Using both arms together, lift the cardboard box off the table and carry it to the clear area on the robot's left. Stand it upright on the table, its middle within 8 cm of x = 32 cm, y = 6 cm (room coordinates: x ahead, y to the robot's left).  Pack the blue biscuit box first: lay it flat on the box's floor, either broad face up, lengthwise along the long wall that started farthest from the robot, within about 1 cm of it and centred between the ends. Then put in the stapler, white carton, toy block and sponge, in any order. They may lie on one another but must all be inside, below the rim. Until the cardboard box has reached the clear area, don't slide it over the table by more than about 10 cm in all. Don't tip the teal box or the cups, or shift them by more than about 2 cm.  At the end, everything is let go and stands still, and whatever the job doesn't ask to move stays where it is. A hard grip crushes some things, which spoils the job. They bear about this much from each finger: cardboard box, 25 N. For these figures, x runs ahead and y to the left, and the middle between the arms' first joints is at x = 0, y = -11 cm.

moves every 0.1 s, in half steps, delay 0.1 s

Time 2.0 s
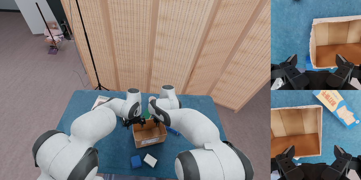C550 R554735367506597477599498515085e560620274 L503735358504597476599499516085e447620280

R494508504 L500508504
R494508504 L502508504
R496506504 L502506502
R498504502 L502504502
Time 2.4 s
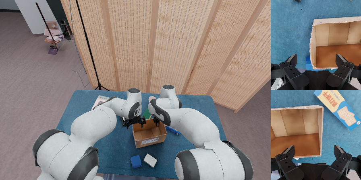C550 R553735367505597476599499516085e560620275 L503736359503597476599501516085e447620281

hold
hold
hold
hold
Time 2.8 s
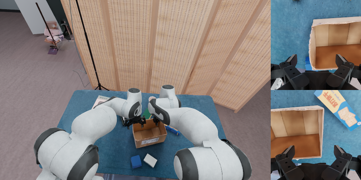C550 R553736368505597476599499516085e560620276 L504736359504597476599500516085e447620283

hold
R500524496 L498524498
R500550496 L498550498
R500570498 L500570500
R502586498 L502586498
R502578496 L502578498
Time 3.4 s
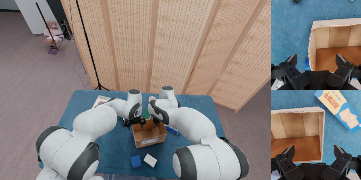C550 R553742368505597476599499516085e559621279 L504742360503597476599501516085e447621286

R502562498 L504564498
R502536494500502500460 L502538496500502498460
R501516492500502500460 L498518494502502500460
R501502490502500500460 L495506492502502500460
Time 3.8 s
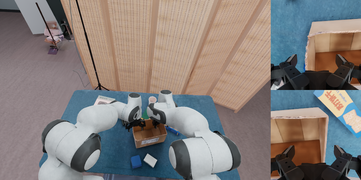C550 R553750369505597475599499516071e558623284 L504750360504597474599500516070e447623292

R501498492502500502460 L493500492504502500460
R501498490502500502467 L493498491504500500467
R501496488502500502478 L493498489504500500478
R497496484502500502485 L497498488504500500485
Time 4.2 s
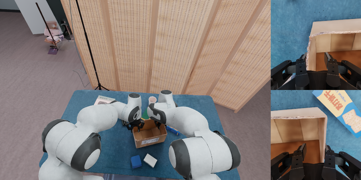C550 R555750369505597475599499515024e558623284 L502750360502596474599502516023e447623293

R480498479 L511498487504502496500
R478472474 L504472480
R477444466 L500444476
R455416463 L480416473
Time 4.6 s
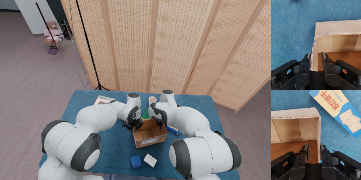C550 R555749369505597475599499515022e558622283 L501749360502597474599503516022e447622290

R437390463 L464390471504502496500
R399400464 L430398473506500494500
R369418466 L402418474506500494500
R343454462 L377454468505498492500
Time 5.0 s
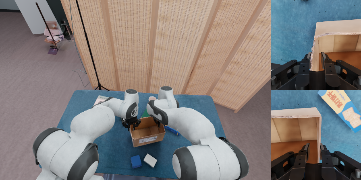C550 R548738367504597476599500517022e559621277 L494738359499596474599505515022e447620281

R328482459 L366482460503498490500
R324498456 L364498453503498488500
R326504456 L366504448503498488500
R331510463 L374506450505500488500
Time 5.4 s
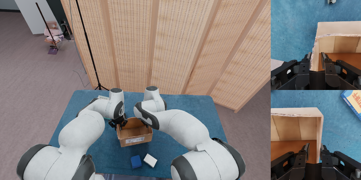C550 R522734362505597477598500518022e555620275 L467736355499596473599505516022e445618269

R335516469 L378508453505500490500
R350536480 L395524462507502491500
R361552487 L407542471508502493500
R389572497 L438562481508504493500
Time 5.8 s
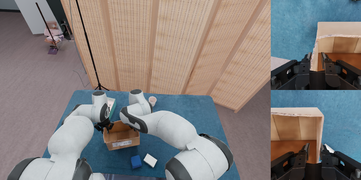C550 R502738357505597476598499518022e550622278 L447739351502596473598503517022e444618264

R412584501 L463576487508504493500
R444574498500506500500 L489572483506504496500
R465560491500506502500 L504566480504504496500
R475532490502506502500 L513546483502504494500
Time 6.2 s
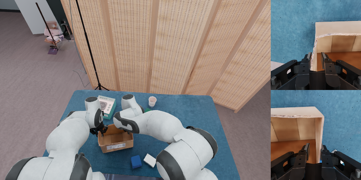C550 R494750357506597475598499518022e545625285 L440749349502597475598503517022e443618266

R479510492502506502500 L513526489502504494500
R479500492 L516512495502504494500
R479498492 L516510495504504494500
R479498492 L516510495504504494500
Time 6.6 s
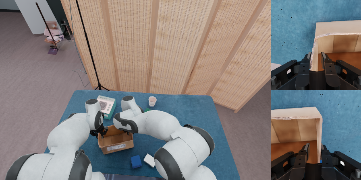C550 R494752357506597474598499517022e544626287 L440751348502597475598503517022e443618268

R479498492 L516510495504504494500
R481498491 L516510495
R481500491 L516508495
R481500491 L518508495
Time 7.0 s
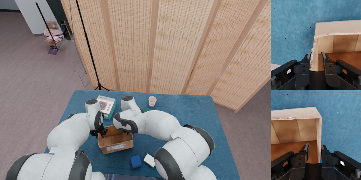C550 R494752357506597475599499516022e544626287 L440751348502597475599502516022e442618268

R481500491 L518508495
R481500491 L518508495
R483498491 L518508495
R481498491 L518508495
R481498491 L518508495
R481498491 L518508495
R483498491 L518508495
R483496491502500502540 L517506493502500496540
R483494489502500502540 L517504493502500496540
R485492489502500502540 L517502491502500496540
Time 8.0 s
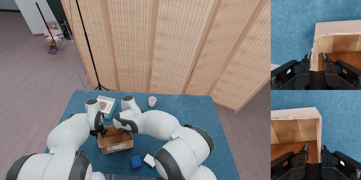C550 R492752356505597475599499516034e544626287 L440751348502597475599502515033e442618268

R497490490502500500540 L513498491502500496540
R514464495502502498539 L501472490502498496539
R524436498502502498527 L493446489504496496527
R551412508504494500515 L457416487508496495515
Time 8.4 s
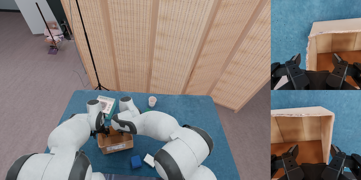C550 R490751356504597475599500516076e544625286 L442751348501597475599502514076e443618267

R577394514504486502500 L423388488512496497500
R590412521504482502500 L379382487516498499500
R594438523504480502500 L346388484520498500500
R608470528506476502500 L324402480520500502500
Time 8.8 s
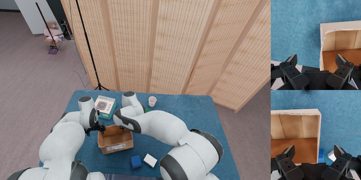C550 R495739359502598478598503521085e548623281 L432740349503598479599500515084e443619258

R621492529506470500500 L320414478518500503500
R657512538508462501500 L322422476518500503500
R684524550514454501500 L326426478516500505500
R705536556516450501500 L340430480516502505500
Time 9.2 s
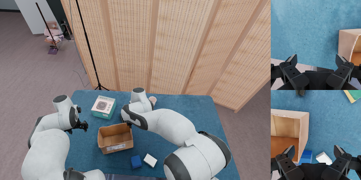C550 R508738366500598481594507534085e551622279 L405728347502600490599500516084e444620251

R711542554518448501500 L352432484514502505500
R706546548516446501500 L383446491512502503500
R698548547516444499500 L409460495508502503500
R692554549516444497500 L444476496
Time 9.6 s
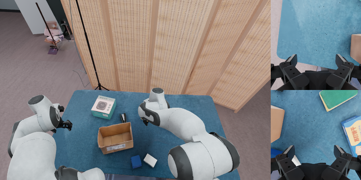C550 R536744376498599490583507556085e556622281 L384720346501600498599499517084e444620250

R687560552514444495500 L466490499
R672570549511450493500 L480496498
R658576546509454493500 L482498497
R613572531506466494500 L484496495
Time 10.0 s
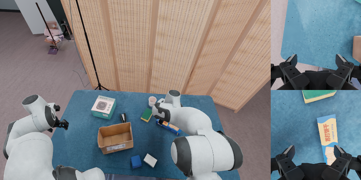C550 R565753385499600499564501577085e560624288 L381718346501600500599499517084e443620250

R576564518502474496500 L484496495
R537542509500484498500 L486494495
R517522507500490498500 L488496495
R510506505500494500500 L492498495
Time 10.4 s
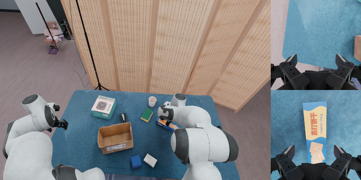C550 R573761387501600501558499582085e562627294 L379718346499600500599501516084e443620251

R508498503500494500500 L498500496
R508498501500494500500
R508498499 L504500498
R508500497 L504500498
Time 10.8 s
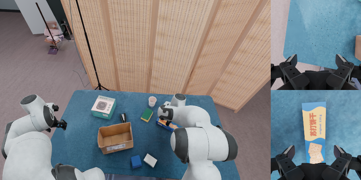C550 R573761387501600501556499583085e562627295 L378718346500600500599500516084e443619251

R508500497 L504500498
R508500497
R506500498
hold
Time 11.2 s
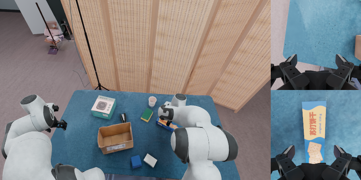C550 R574761387501600501555499583085e562627295 L378718346500600499599500516084e443619251

hold
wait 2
R498522500
R500546500
R500564502
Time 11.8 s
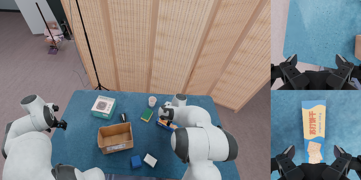C550 R574762387500600500555499583085e562628296 L378718346500600499599500516084e443619251

R502578506
R503572508
R503560512
R503534510
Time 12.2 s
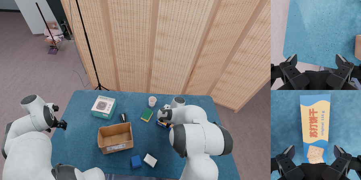C550 R575772386501600499555500583085e562631301 L378718346500600499599500516084e443619251

R501514510
R501502508502500500460
R499496508502500500460
R498496504502500500460
